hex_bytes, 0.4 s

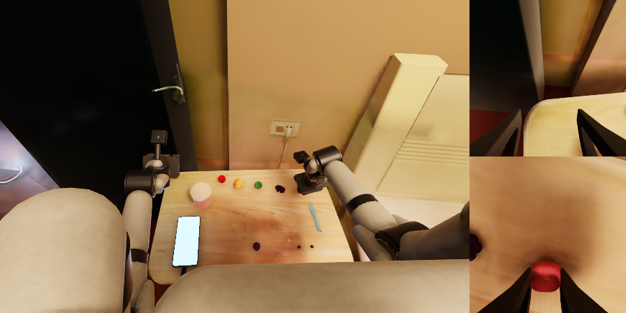R 248 685 492, -8 96 27, 96 -1 29, 24. L -213 566 520, 4 58 82, 100 0 -5, 50. Base. Camera 702, 0 72 69, 100 0 0

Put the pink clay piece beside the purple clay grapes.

80D8117F87FD80E81F7E680080080080080080070E800800800
